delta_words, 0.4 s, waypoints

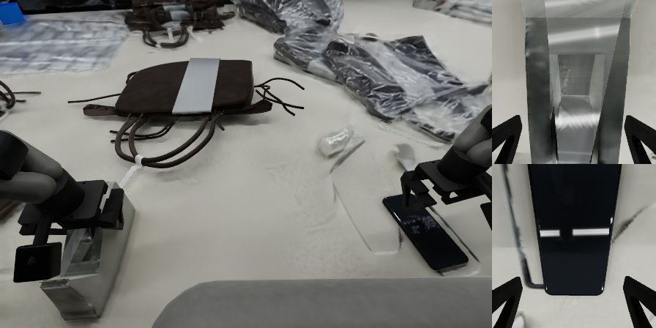R 362 392 282, 1 100 0, -98 1 -22, 88. L -265 382 221, -1 99 11, -99 0 -11, 88. Base. Camera 452, 1 71 70, 100 -1 0

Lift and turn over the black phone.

R down 36 away 2 tipaway 0 open 2 L right 3 up 26 near 5 open 1 B500500500
